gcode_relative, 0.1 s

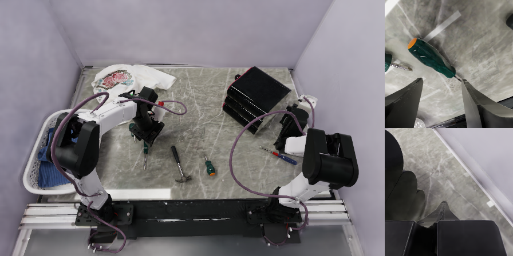R 388 -444 102, 84 -49 -23, -51 -86 1, 0. L 284 180 58, 6 -12 -99, -61 -79 6, 56. Camera -123 9 860, 50 -2 -86, -2 -100 2

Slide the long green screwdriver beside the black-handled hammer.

T1 G91 G1 X2.3 Y1.0 Z-0.8 A-0.2 B-0.6 C1.3 S0.3
T2 G91 G1 X0.0 Y0.0 Z0.0 A0.2 B0.1 C4.7 S56.5
